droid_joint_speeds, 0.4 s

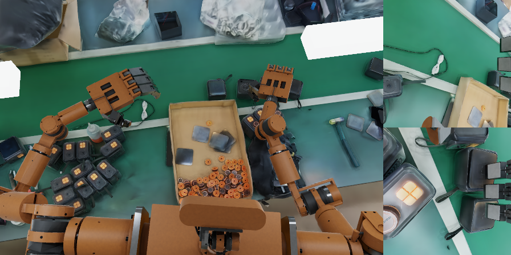R joints 135 -95 -114 -56 -57 41 59, 685 -239 75, -18 4 -98, -38 92 11, 83, tips -130 -42 140, -184 -134 126, -164 -166 126, -139 -192 113. L joints -99 -34 -77 102 -140 -38 -88, 491 315 220, -3 10 -99, 99 -14 -4, 114, tips -133 41 141, -208 171 111, -182 200 110, -153 225 99. Camera -46 55 1355, 39 2 -92, 6 -100 1

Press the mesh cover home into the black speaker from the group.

[0.04, 0.04, -0.12, 0.04, 0.04, 0.05, 0.10, 0.28, 0.000, 0.000, 0.000, 0.000, 0.000, 0.000, 0.000, 0.000, 0.000, 0.000, 0.000, 0.000, 0.00, 0.00, 0.00, 0.00, 0.00, 0.00, 0.00, 0.06, 0.000, 0.000, 0.000, 0.000, 0.000, 0.000, 0.000, 0.000, 0.000, 0.000, 0.000, 0.000]
